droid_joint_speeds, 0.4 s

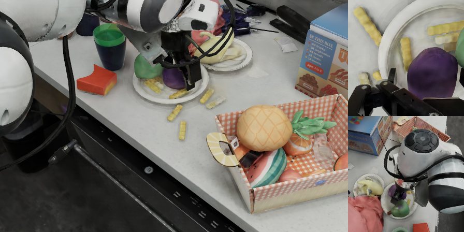R joints 18 56 -16 -62 15 126 26, 813 120 34, 19 3 -98, 39 91 10, 86. Camera 154 -315 632, 61 42 -67, 56 -83 0

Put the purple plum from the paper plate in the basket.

[-0.01, 0.00, 0.01, 0.00, 0.00, -0.01, 0.00, 0.06]
